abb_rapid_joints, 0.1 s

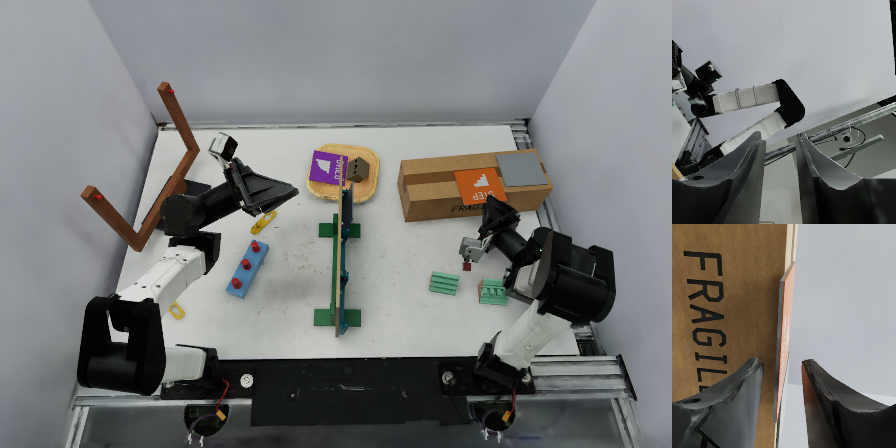R joints -26 101 21 68 -55 -99, 386 -355 111, 86 50 -11, 10 4 99, 26. L joints -8 77 40 68 58 -102, 277 103 350, 33 -90 27, -34 15 93, 23. Camera -161 5 959, 51 1 -86, -1 -100 -2
T_ROB_R: MoveAbsJ [-25.8,100.5,20.5,67.8,-54.7,-99.0], vmax, fine, tool0;
T_ROB_R: g_MoveTo 25.8;
T_ROB_L: MoveAbsJ [-8.0,77.3,40.0,68.3,57.6,-102.4], vmax, fine, tool0;
T_ROB_L: g_MoveTo 23.5;

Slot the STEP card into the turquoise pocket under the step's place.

T_ROB_R: MoveAbsJ [-24.4,102.5,21.6,69.3,-52.3,-98.8], vmax, fine, tool0;
T_ROB_R: g_MoveTo 24.9;
T_ROB_L: g_MoveTo 23.8;
